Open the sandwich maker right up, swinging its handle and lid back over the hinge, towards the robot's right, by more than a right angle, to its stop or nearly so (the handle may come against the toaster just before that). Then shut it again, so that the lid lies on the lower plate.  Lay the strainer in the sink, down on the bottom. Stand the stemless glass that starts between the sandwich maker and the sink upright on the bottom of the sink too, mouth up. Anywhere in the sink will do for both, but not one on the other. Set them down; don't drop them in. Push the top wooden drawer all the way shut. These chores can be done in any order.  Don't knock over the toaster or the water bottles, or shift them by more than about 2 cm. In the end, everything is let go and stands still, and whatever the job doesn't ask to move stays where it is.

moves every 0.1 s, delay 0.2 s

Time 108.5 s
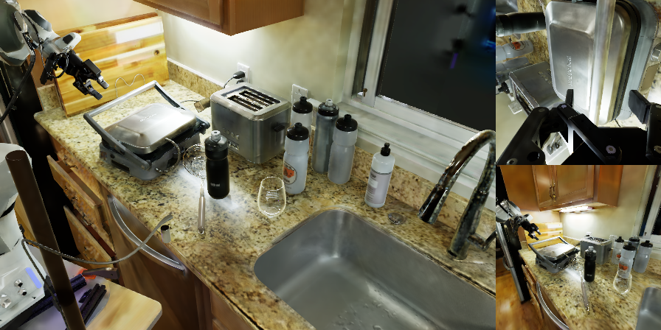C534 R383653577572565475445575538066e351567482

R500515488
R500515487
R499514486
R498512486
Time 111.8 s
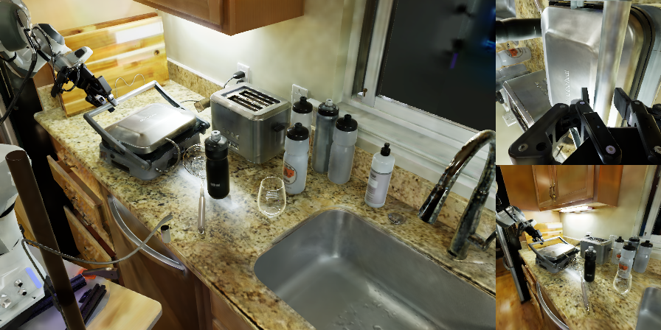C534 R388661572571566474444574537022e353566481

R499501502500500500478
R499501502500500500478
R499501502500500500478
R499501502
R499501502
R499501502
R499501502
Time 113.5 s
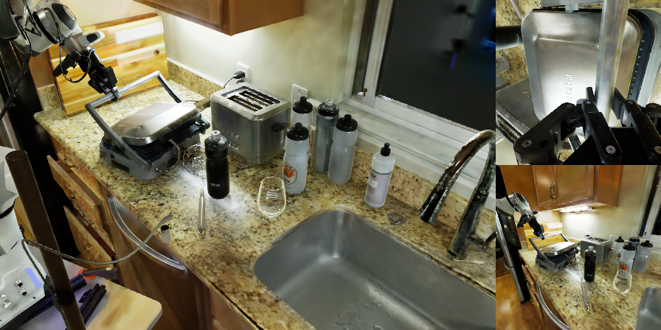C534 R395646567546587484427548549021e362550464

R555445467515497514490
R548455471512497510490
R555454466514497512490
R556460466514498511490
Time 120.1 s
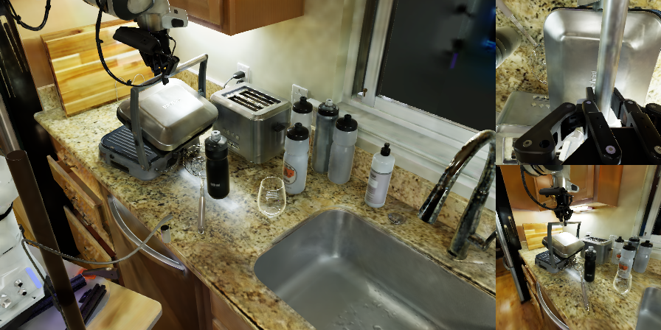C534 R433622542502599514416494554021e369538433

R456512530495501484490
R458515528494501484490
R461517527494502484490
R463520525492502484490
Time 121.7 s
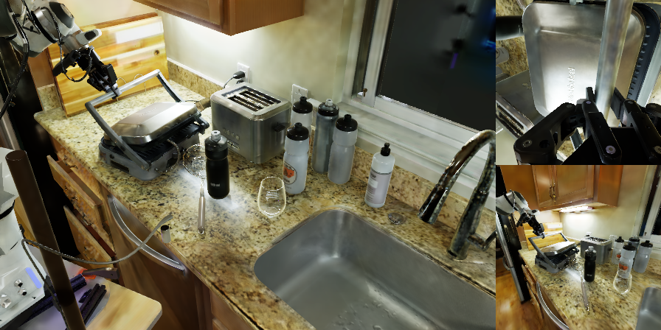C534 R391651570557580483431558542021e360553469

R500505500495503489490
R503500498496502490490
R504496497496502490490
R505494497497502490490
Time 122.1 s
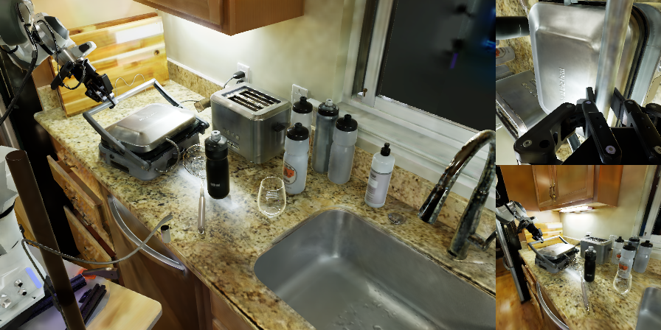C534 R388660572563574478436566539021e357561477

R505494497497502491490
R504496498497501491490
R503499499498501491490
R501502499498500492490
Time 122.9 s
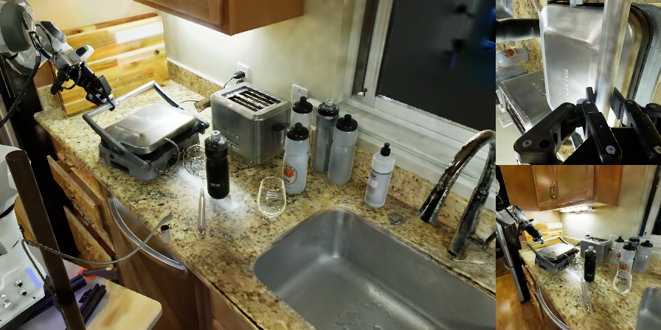C534 R388660572569567473443574536021e355566482

R500503500501500497490
R500503500501499497490
R500503500501499497490
R500503500501499497490
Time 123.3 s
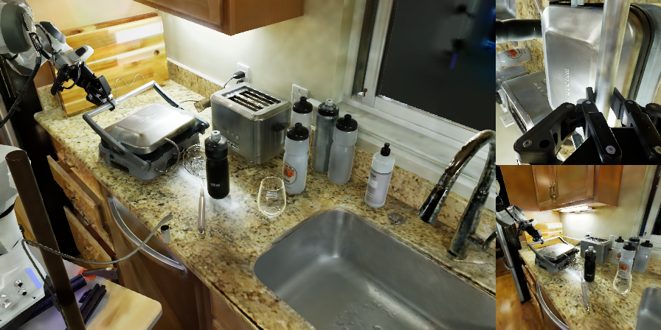C534 R388660572569567472443574536021e355567482

R500503500501499497490
R500503500501499497490
R500503500501499497490
R500503500501499497490
R500503500501499497490
R500503500501499497490
R500503500501499497524
R499502500501499497524
R496500502501499497524
R492494502501500497516
R482482505502500498507
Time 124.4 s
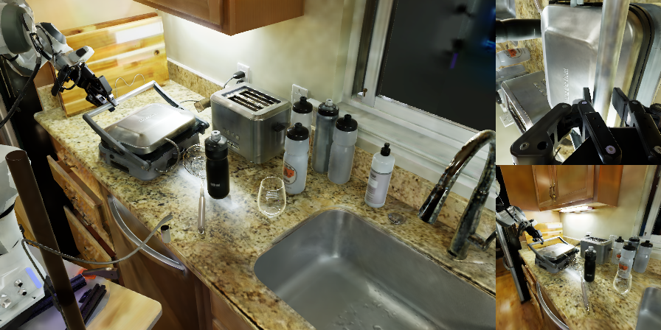C534 R388662573570566472444575535042e354567483

R475472507
R474463504501500500500
R475460500500500502500
R493459488498498510500
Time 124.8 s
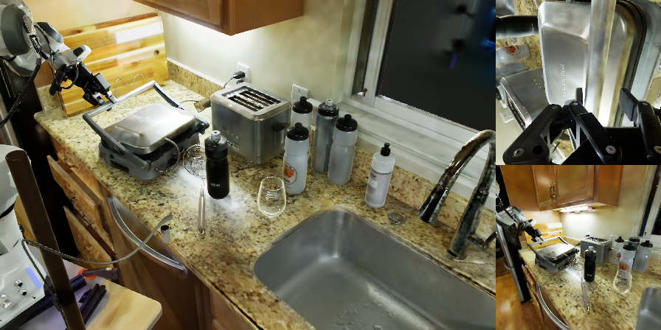C534 R384659576571566475444574536045e353568483

R511458475497497518500
R527461464497496522500
R536467458499495523500
R534474454499495522500
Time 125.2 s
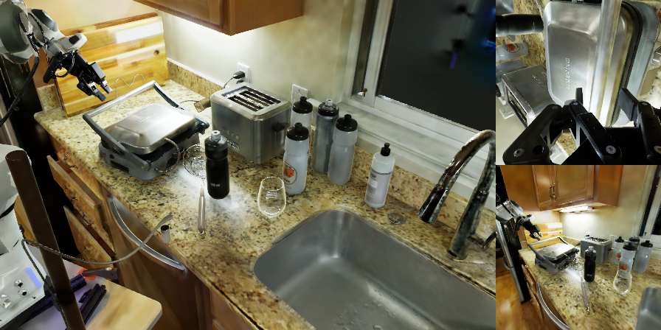C534 R387649576562574475434567535045e356562478

R529482450499495520500
R524487448500494519500
R522490448500494518500
R512492457500495513500
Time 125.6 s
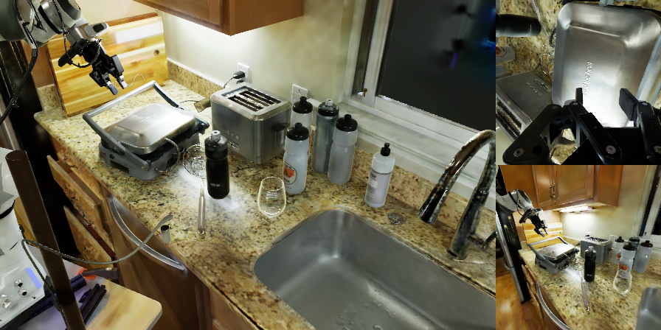C534 R400644567548585477422553533045e363553468

R512493457501495513500
R513495456501495513500
R518496452501495515500
R513495459501496512500
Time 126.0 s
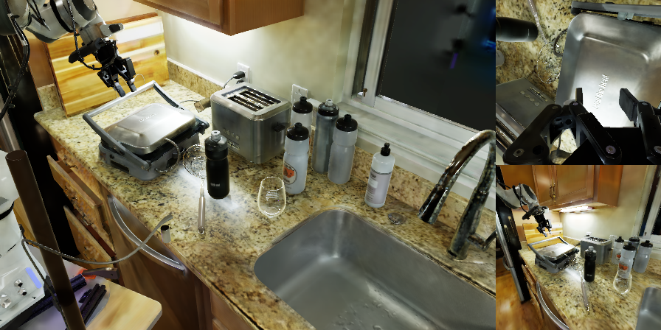C534 R408644559538590478415543530045e367548460

R514495458502496512500
R513496456503496512500
R515498452503495513500
R509497460503496510500
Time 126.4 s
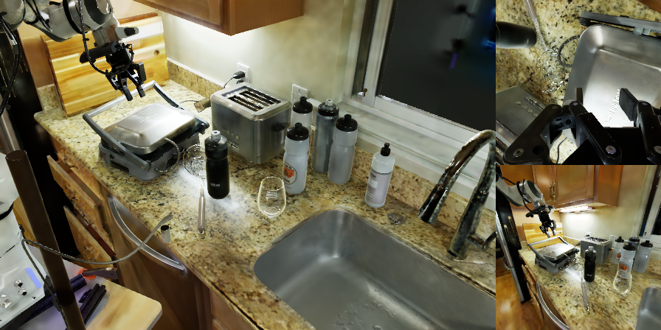C534 R415644552530593479411535529045e369545454

R509498458503496510500
R508500457504495511500
R511502453504495512500
R507501460504496509500
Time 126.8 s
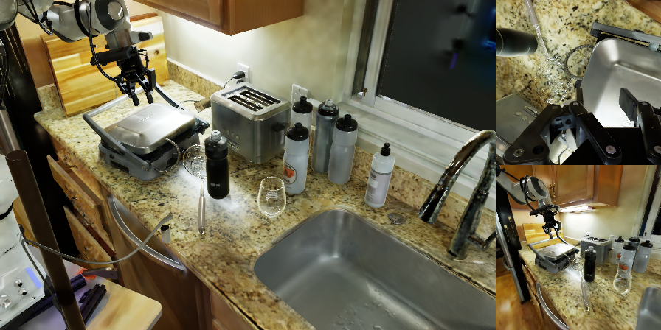C534 R423645542520596481407525527045e370542447

R508501459504496509500
R507503458505495510500
R509505455506494511500
R504502463505495508500
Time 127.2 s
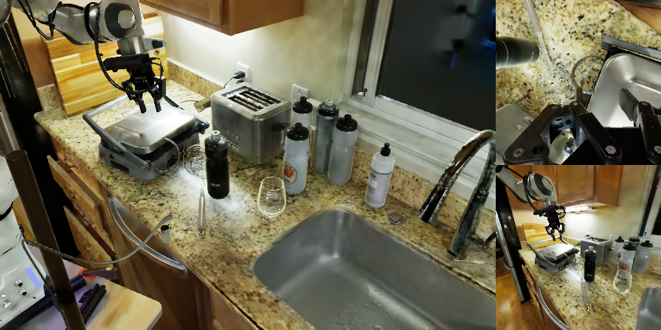C534 R430647532512598484405516525045e371541442

R506503462506495508500
R505504462507495508500
R508506458508494509500
R504504465506495507500
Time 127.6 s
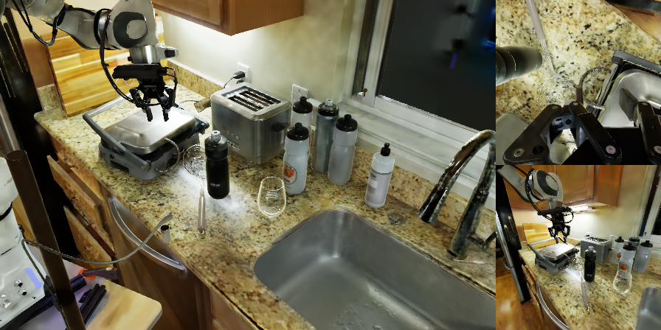C534 R437649523506599488403509522045e372540438

R505504464507495507500
R506505465508494507500
R509508462509494508500
R504505469508495507500
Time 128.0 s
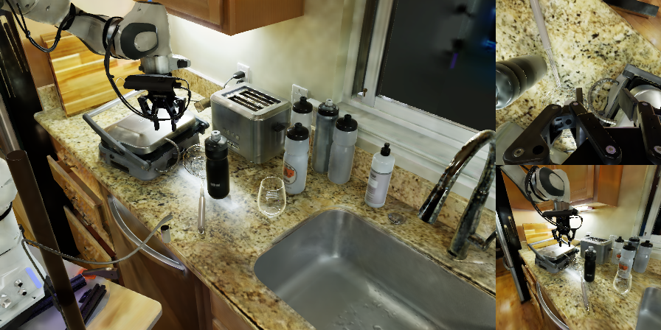C534 R443652515501600491402503519045e373539435

R506506469509495507500
R507506470510494507500
R511509467511493507500
R505506474509494505500
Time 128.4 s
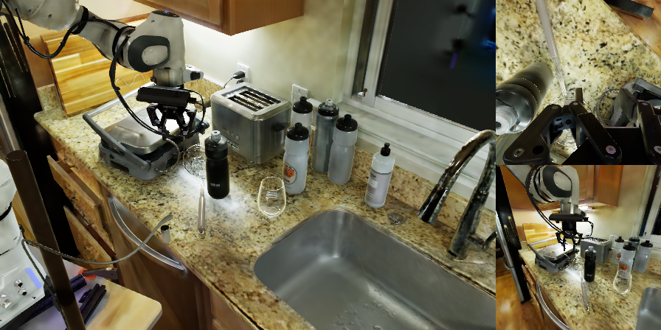C534 R449655506495600497401495515045e374539433

R508508474509494505500
R510511476510493506500
R515514473512492507500
R510512479509494505500
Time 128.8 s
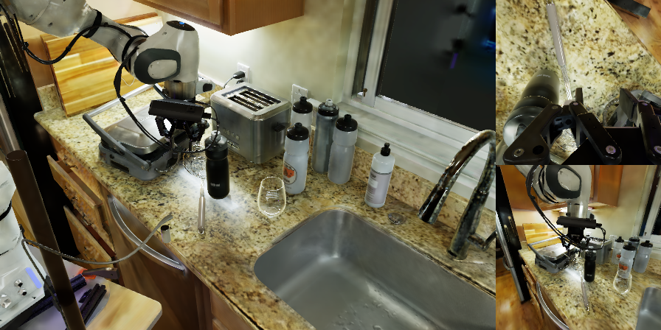C534 R456658498490599504401489509045e376539432

R513514479510494505500
R515515482511493505500
R520518480512492506500
R516513485509494505500
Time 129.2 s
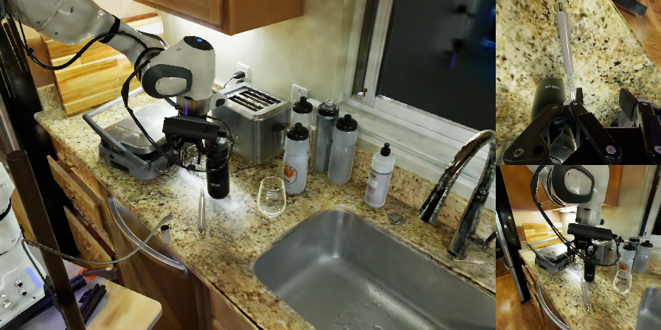C534 R461662490484598511401483503045e380540433

R516517486509493505500
R515520489510492507500
R514522490511491507500
R512518492510493507500
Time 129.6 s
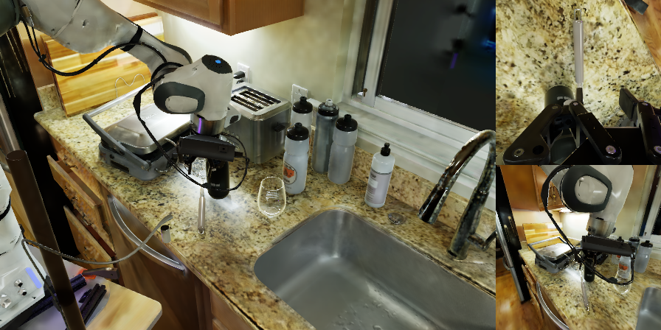C534 R470670483479596519402480495045e387544437

R506519497508494505500
R499517504507495504500
R495515508506496504500
R493512509506497504500
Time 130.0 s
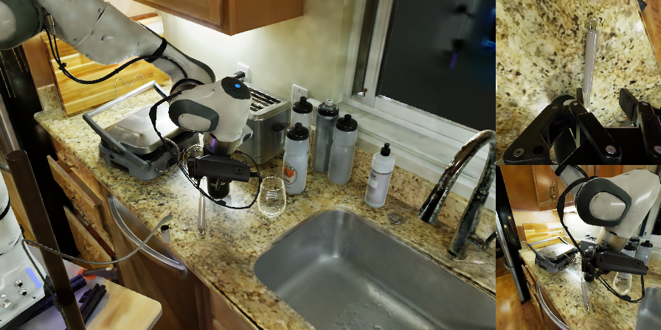C534 R474678479475594522403477489045e394548442

R493509509506498503500
R493506508506498503500
R493504507505498502500
R494503507505498502500
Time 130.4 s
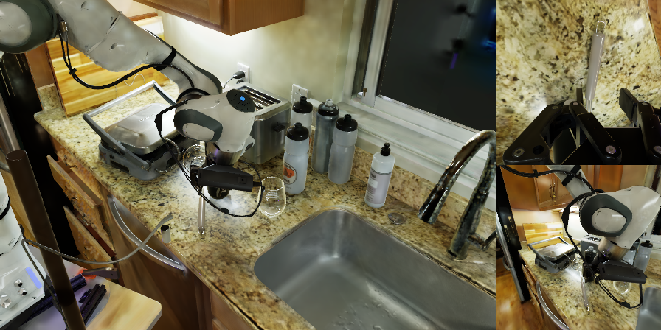C534 R474683480473593523404475487045e397550444

R494503508505498502500
R494502508506498502500
R494500508505499502500
R494497507505499501500
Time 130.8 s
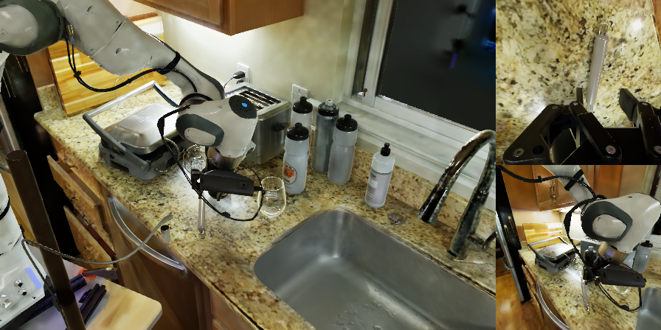C534 R474685480472593524404474486045e399551445

R493494507505499501500
R493493508505499501500
R493493508504500501500
R493493508504500501500
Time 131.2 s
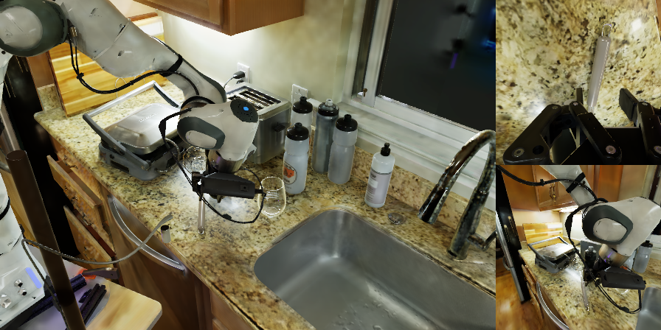C534 R474686480471593524404474486045e400552445

R493493506504500501500
R494493504503500501500
R494493501
R495494500
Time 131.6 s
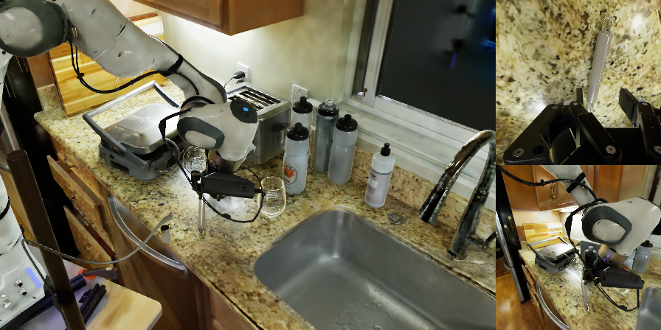C534 R473686481471592526405474485045e400552445

R495496499
R495499499
R496501498
R497502499
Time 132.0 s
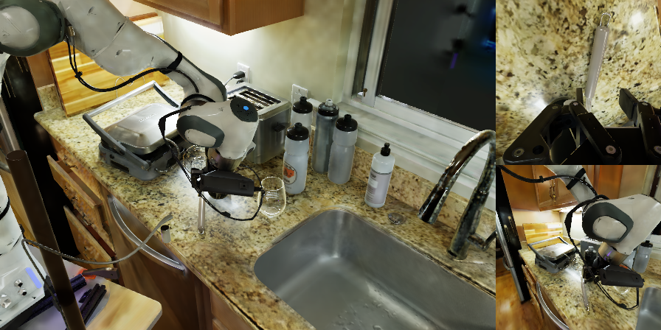C534 R473684482471591528405474485045e399551444

R499502499
hold
hold
R502500500
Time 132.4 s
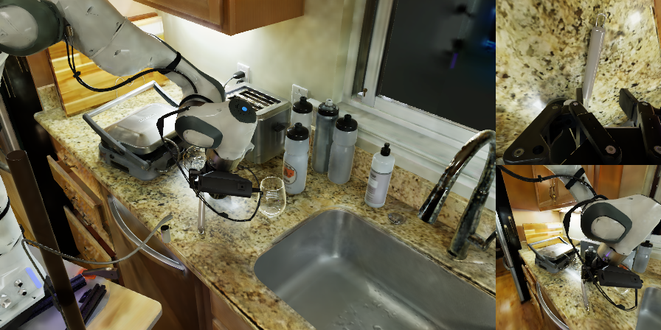C534 R472684481470591528405473485045e399551444

R502500500
R502500500
R502501500
R502501500
R502501500
hold
R499511511500501498500
R496521521500501497500
R494522522
R491530522499501499500
R492533520499502499500
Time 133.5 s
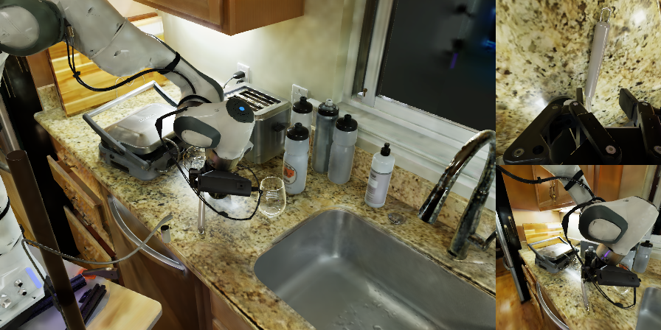C534 R471686485473592529404476485045e399551445

R494533518
R496526512
R497523509
R498521506
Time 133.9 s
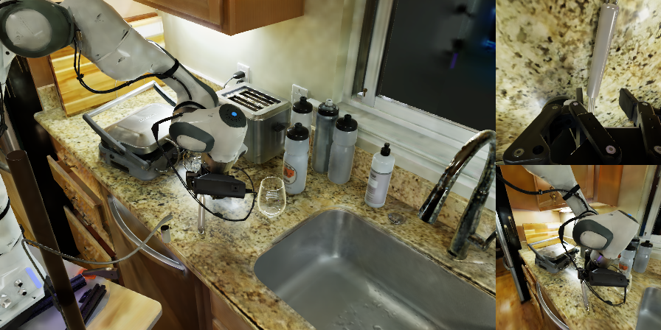C534 R469694491474592529404477487045e400554449

R498520506
R498519505
R498518505
R498517505
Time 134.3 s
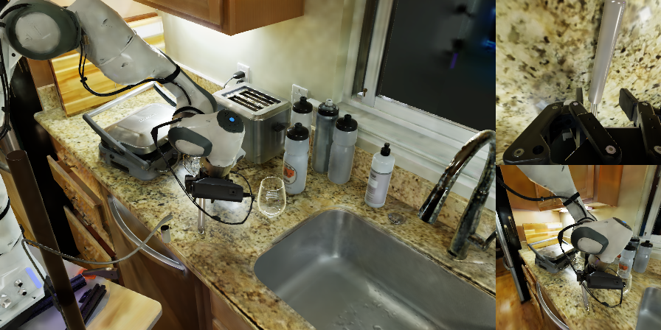C534 R468698492474592529404477487045e402555450

R499517505
R499517505
R499515504
R500512504
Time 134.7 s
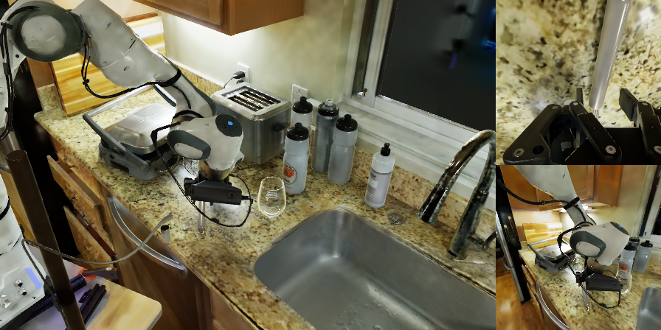C534 R467701493474592529404477487045e403557452

R501509503
R502507503
R502507503
R502507503
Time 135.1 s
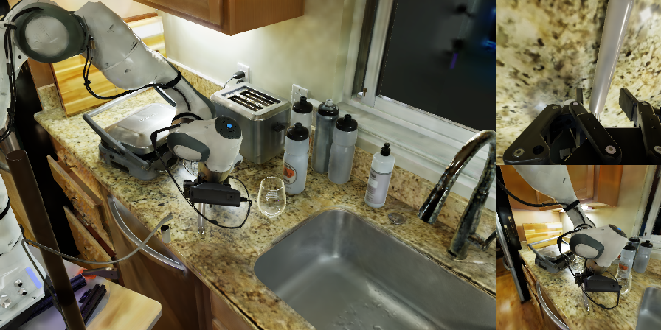C534 R466702493474592529404477487045e403558452

R502506502
R502505502
R502503502
R502501502
hold
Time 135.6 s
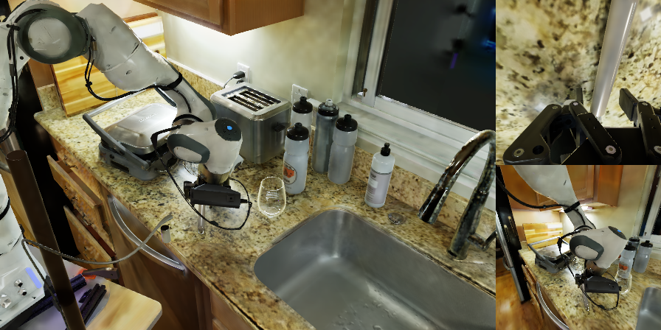C534 R467703494474592528404477487045e404558453

hold
hold
hold
hold
